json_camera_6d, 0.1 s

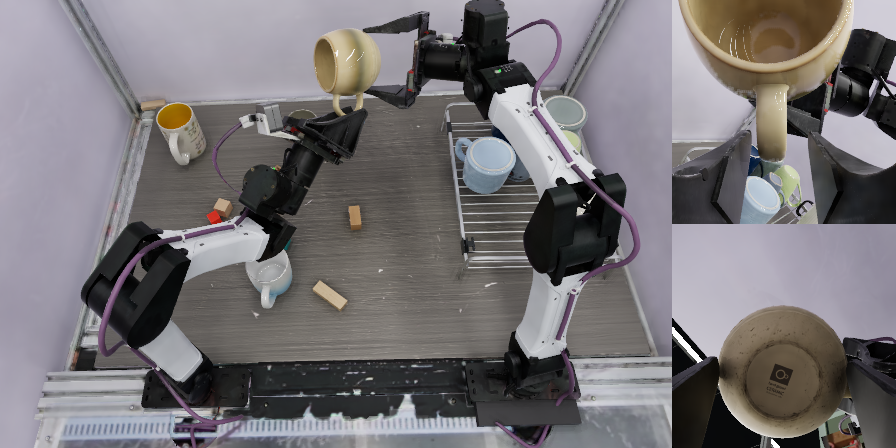R 58 -272 785, -92 -20 35, 0 87 49, 89. L 25 -184 783, 46 -89 -3, 43 26 -86, 42. Camera 942, -5 -50 -87
{"right": {"position": [0.058, -0.272, 0.785], "rotation": [0.398, -0.451, 0.799, -0.002, 0.870, 0.492], "gripper": 0.089}, "left": {"position": [0.025, -0.184, 0.783], "rotation": [-0.773, -0.384, -0.505, 0.434, 0.259, -0.863], "gripper": 0.042}}

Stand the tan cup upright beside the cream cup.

{"right": {"position": [0.058, -0.272, 0.784], "rotation": [0.398, -0.452, 0.798, -0.002, 0.870, 0.493], "gripper": 0.049}, "left": {"position": [0.031, -0.200, 0.785], "rotation": [-0.772, -0.391, -0.502, 0.434, 0.254, -0.865], "gripper": 0.042}}
